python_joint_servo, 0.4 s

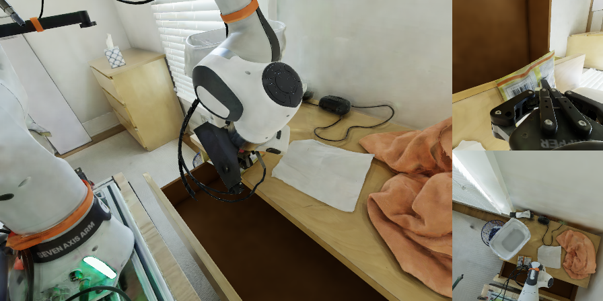R joints -4 13 -7 -151 67 135 -68, 376 33 26, 6 62 -78, 8 78 63, 0. Camera 120 -385 423, 40 68 -61, 79 -60 -15
arm.servo_j([-0.078, 0.225, -0.120, -2.627, 1.173, 2.363, -1.183])
arm.gripper.move(0.000)

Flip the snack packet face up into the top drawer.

arm.servo_j([-0.087, 0.224, -0.109, -2.635, 1.168, 2.372, -1.185])
arm.gripper.move(0.001)
